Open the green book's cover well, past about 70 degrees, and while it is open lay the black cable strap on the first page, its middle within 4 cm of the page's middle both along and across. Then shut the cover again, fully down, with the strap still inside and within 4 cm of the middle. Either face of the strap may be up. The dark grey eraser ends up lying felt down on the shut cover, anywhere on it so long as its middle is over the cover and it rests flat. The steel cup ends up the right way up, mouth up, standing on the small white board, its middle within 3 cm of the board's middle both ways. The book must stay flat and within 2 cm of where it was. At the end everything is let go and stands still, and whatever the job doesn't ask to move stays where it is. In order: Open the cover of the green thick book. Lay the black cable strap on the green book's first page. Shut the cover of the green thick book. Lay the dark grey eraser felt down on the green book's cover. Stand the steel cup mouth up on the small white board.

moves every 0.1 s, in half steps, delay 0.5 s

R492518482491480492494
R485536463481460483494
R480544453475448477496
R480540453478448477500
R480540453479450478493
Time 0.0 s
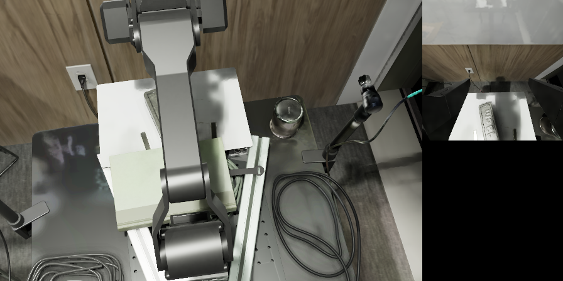C564 R477654387491564576599500512087

R480540453478450480500
R483542453476450479493
R483542453476450479500
R483540453478450477493
R483538453478450477500
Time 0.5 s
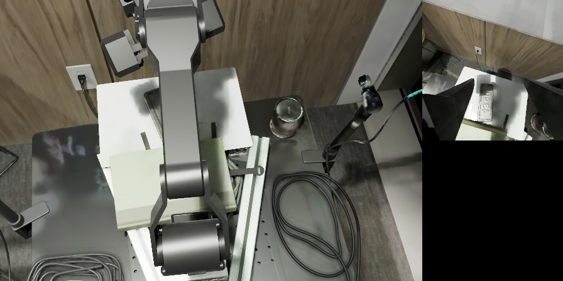C564 R473662377477578558588491546074

R483540453476450479493
R483540453476450479500
R483542453476450479493
R486542453476450479500
R486542453476450479493
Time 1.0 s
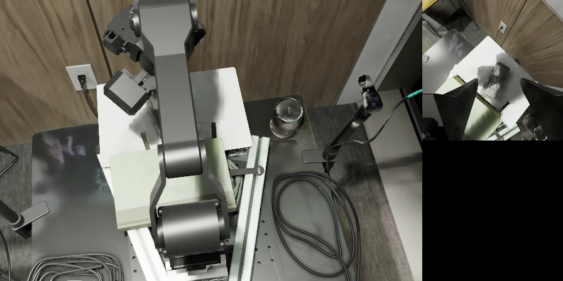C564 R469673363473593526554492584059

R486540453476450479500
R485540454478448477492
R485540454478450477500
R491524471487470488500
R498508490496490496500
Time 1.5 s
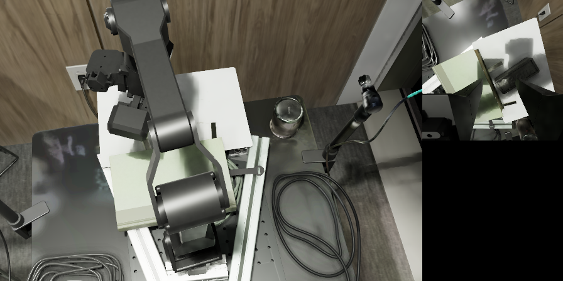C564 R465683351486599497513505599048

hold
hold
hold
hold
R481520494487500499500
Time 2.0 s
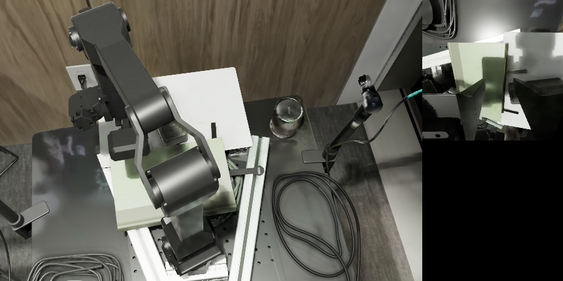C564 R463690344502598481483519597039

R463542491474500496500
R461548489473500494500
R471542490477500496500
R483538492481500497500
R490536493483500498500
R496520496490500499500
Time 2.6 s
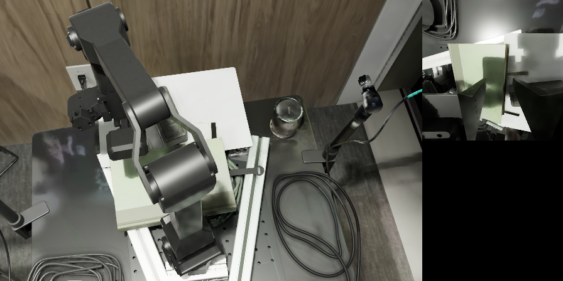C564 R459694342504596473483527595039

R499506499
hold
hold
R501504490
R505508480
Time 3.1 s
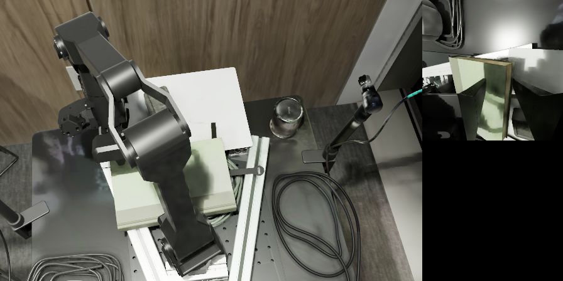C564 R455702340506591459484541590039

R503504481
R502498489
R500492494
R501486496501502501500
R501474496
R501466493502502504500
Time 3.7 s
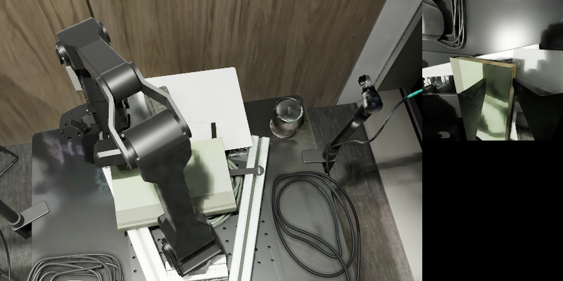C564 R455703338506591459484542589039

R501458487509504511500
R503456481517504518500
R506452473522504517500
R505450467526504516500
R506452460532502512500
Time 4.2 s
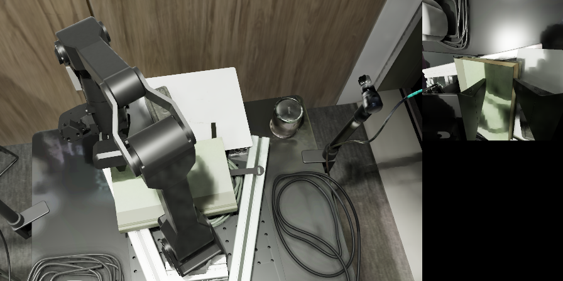C564 R456700337505591460484541590039

R509456454535502509500
R510462450535500509500
R510466447535500512500
R511474443529500515500
R511478443526500518500
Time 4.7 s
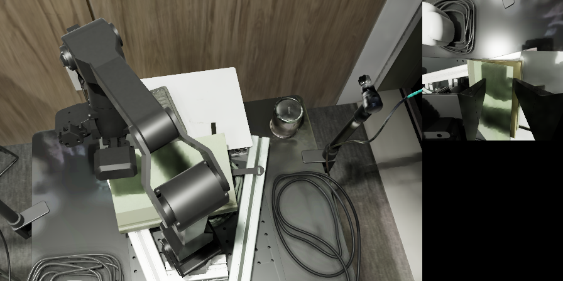C564 R456688331492597477483522596039

R511486446520498520500
R511490446513496522500
R511494448506496524500
R510496450500496524500
R506498473498498514500
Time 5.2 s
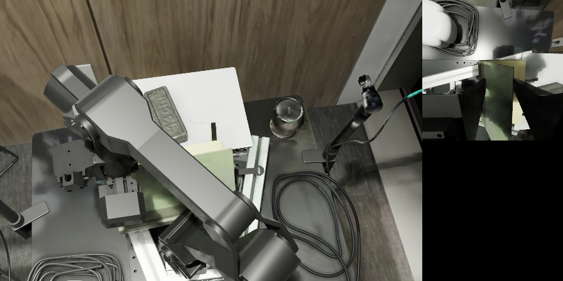C564 R459678317479598506482490598039

R502500491
hold
hold
hold
R496472513509498505500
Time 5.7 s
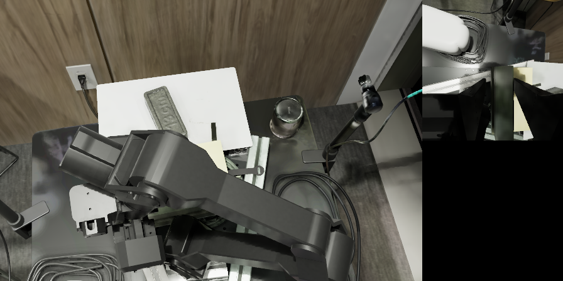C564 R462676305460591511484481597039

R492444527519496512500
R490450559520500499500
R492470584517508481500
R505496599502508467500
R521510602490506467500
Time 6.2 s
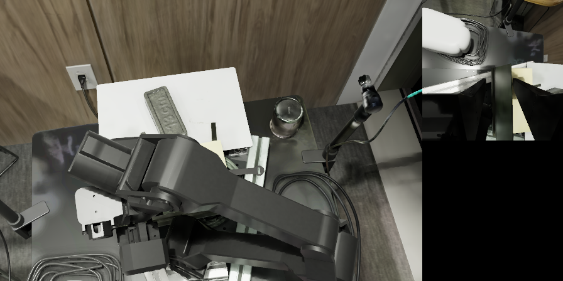C564 R462675306460591512483480596039

R545528597483504471500
R561538587480502477500
R574544577479502473500
R577544569476504467500
R588546549479504478500
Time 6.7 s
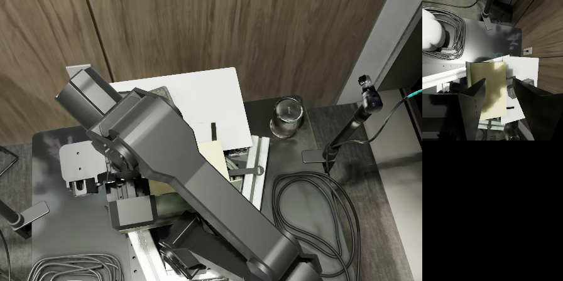C564 R462669326474594521482474595039

R599548530484504491500
R603550514491502498494
R605550508497502500494
R607550507
R607550507500502500500
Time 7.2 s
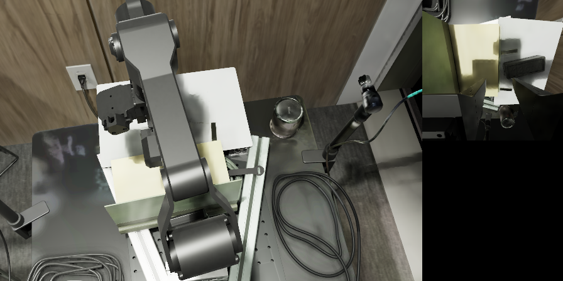C564 R480680345498600501483498599039

R588554495500502500494
R573556482500502500495
R539558457
R515560438
R499538456
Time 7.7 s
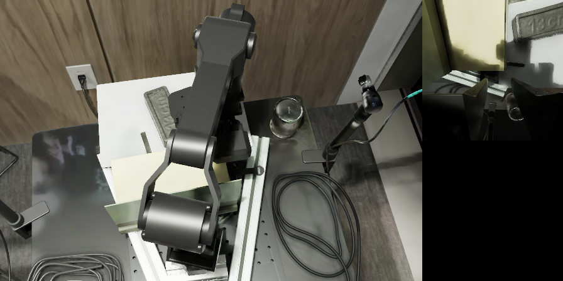C564 R504691347497600498484501599034

R499512486
hold
hold
hold
R501526501500504500500
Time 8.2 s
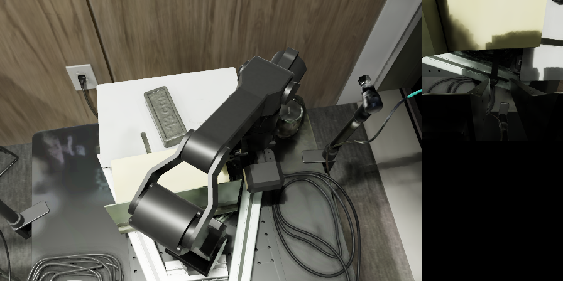C564 R515705339496600498486501599028

R503554503500508500500
R501550501
R501532501
R501514501
R500506500
hold
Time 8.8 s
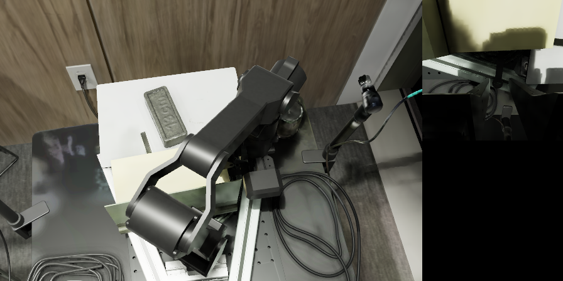C564 R515708338496600499487501599028

hold
R500500497500500500473
R500500497500500500473
R500500500499500499486
R500500500500500500488
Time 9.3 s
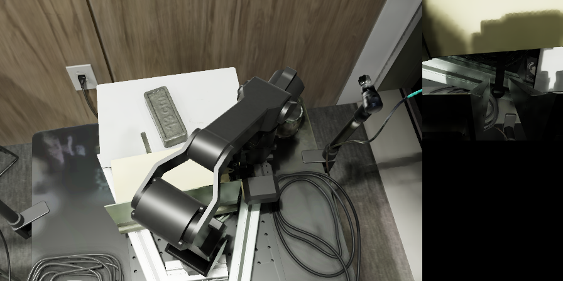C564 R516714339496600499489501599027

R500500500500500500488
R500500500500500500488
hold
hold
hold
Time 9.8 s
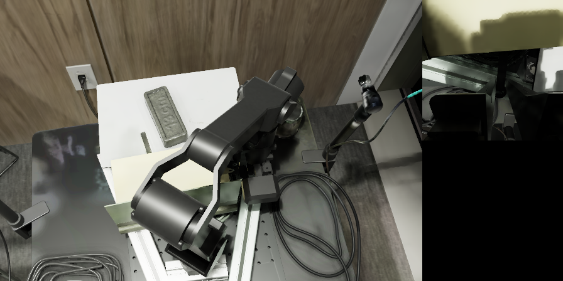C564 R516714339497600499489501599012

hold
R517496502
R534490504
R529464518484494497490
R514442532469488496490
R483434533464490495490
R465442525467492495490
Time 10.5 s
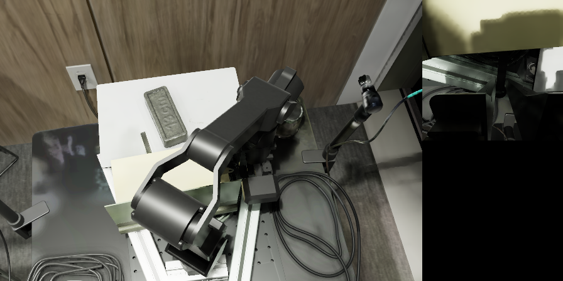C564 R516714339496600499489501599012

R427458510476494494490
R406472497483498495490
R396484484487500496490
R400490483490502499490
R404500475493500499490
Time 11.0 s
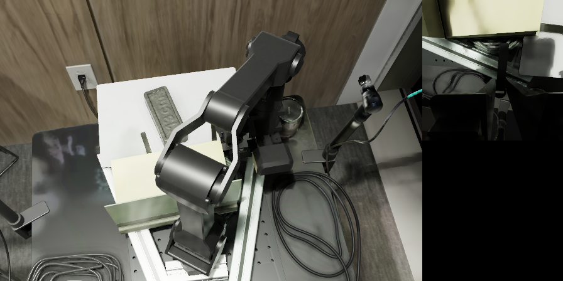C564 R518704344500598480483520596012

R408506471
R416512468
R425514470
R457518483
R487522491
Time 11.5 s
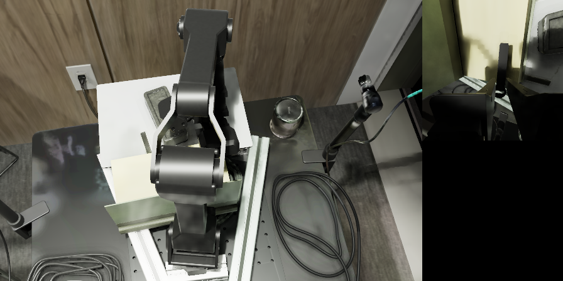C564 R495698342504594467482534592012

R500514497
R500506500
hold
hold
R499498501500500500514
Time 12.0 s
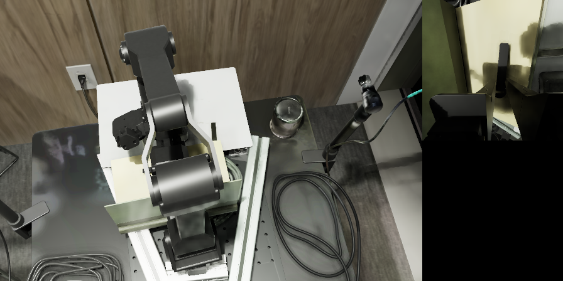C564 R479701335505594465483535592012

R500496500499500499514
R488456511513500504524
R477416522527500506508
R461398508546502514509
R451402486555502522500
R443404468554500530500
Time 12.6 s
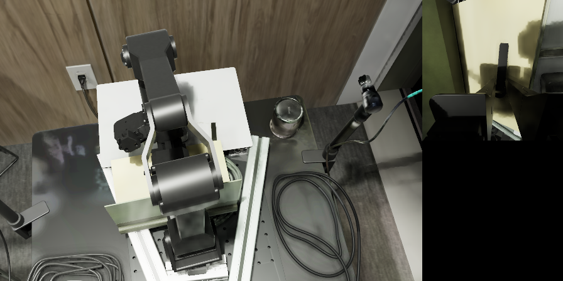C564 R479703335505594465483535592021

R438404458551500530500
R447424439539500532500
R458442427527498533500
R475468411513494533500
R485486397502490537500
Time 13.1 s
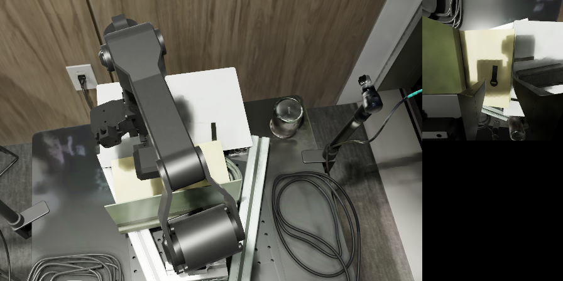C564 R470682336494600497481502598040

R493514421491494519500
R496534448485496502500
R499548477484502485500
R500556492484504475500
R500536500491504484500
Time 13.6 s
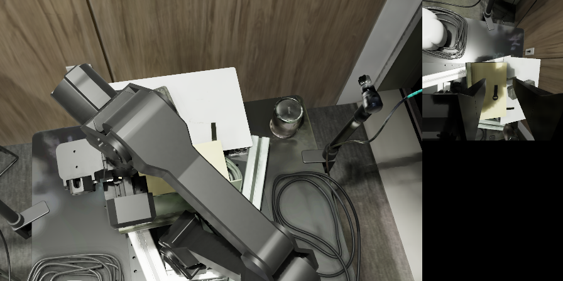C564 R460667318466592521482472594040

R500514500495502493500
hold
hold
hold
hold
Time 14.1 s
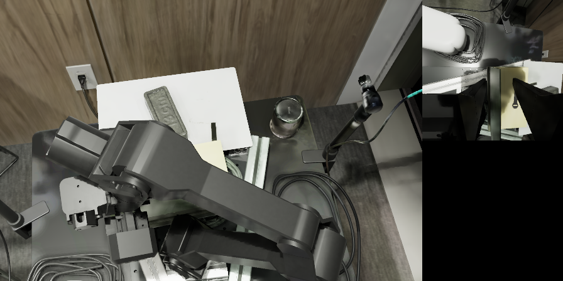C564 R459676309470595511481482597040

R498502517500500492488
R493502534501502484488
R491504549493502483490
R490508553486502482500
R490516556479500484500
R487524553474498487500
R489530552471500490500
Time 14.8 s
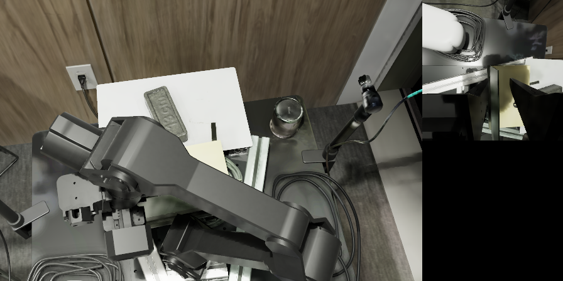C564 R459677311474596511482484597027

R489534552468500490500
R491540549467500492500
R492544544466500493500
R494548537471498490500
R493550532475498486500
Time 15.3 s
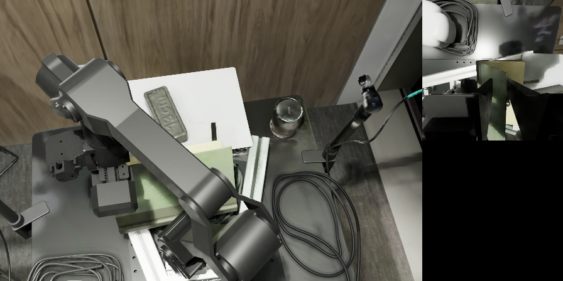C564 R456682325490599491481506598020

R494546524479496484500
R495540520482496484500
R496530513491496489500
R499524510
R498512514
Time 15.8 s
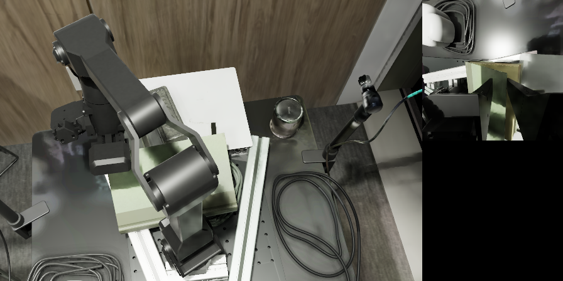C564 R454692334497595468482531593020

R497502521
R497498516
R500498506
hold
hold
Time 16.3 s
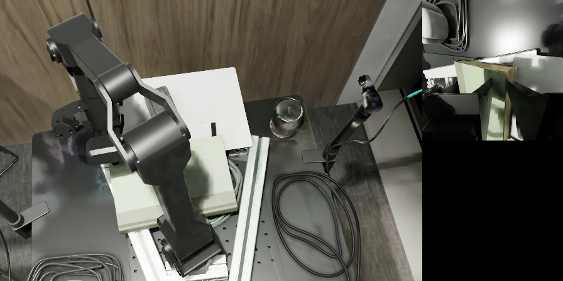C564 R453701339506591459484541590020

hold
R507474519520508502523
R515448537541516502523
R527462545538542497517
R535492542521564495500
R539510540511574494511
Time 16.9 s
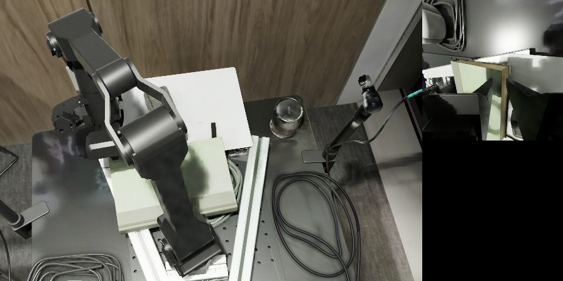C564 R453700341506591459484541590020

R538508542512574492507
R539508540514574494511
R540508539514574494506
R539508540512572492511
R541506542512572492507
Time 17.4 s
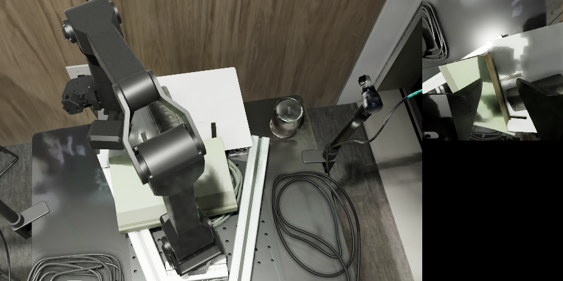C564 R458694349500598479515521597051

R541506542511574494511
R541508542512574495506
R524506524508544497500
R507502507503514497500
hold
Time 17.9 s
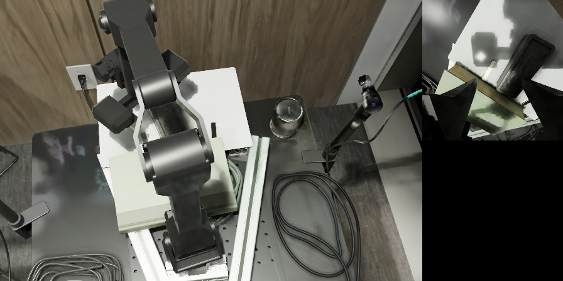C564 R469697360498600493575506565072

hold
hold
hold
hold
hold
